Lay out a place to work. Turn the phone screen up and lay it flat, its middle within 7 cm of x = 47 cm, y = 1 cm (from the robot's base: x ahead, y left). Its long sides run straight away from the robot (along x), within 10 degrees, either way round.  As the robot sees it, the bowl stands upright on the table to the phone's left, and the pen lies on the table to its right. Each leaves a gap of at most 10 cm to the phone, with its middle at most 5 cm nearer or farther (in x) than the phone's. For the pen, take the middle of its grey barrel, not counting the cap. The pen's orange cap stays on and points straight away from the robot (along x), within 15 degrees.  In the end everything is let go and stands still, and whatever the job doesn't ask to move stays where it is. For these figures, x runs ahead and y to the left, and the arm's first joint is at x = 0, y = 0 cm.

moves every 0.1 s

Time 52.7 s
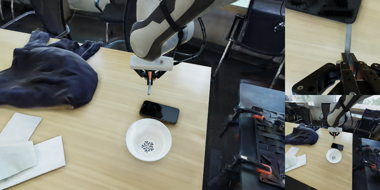C548 R507630384502600500400502508011e573493317

R511498498500471502490
R511498499500472502490
R511499499500472503490
R512499499500472503490
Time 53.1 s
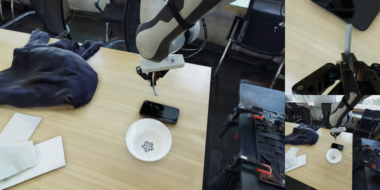C548 R510629382502600500402502480011e576491318

R512499499500472503490
R512499499500471502490
R512499500500471502490
R512499500500472502490
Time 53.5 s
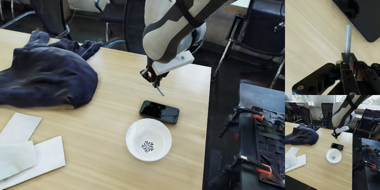C548 R513629380502600500410502456011e578488320

R512499500500472503490
R512499500500472503490
R512499500500472503490
R512499500500472502490
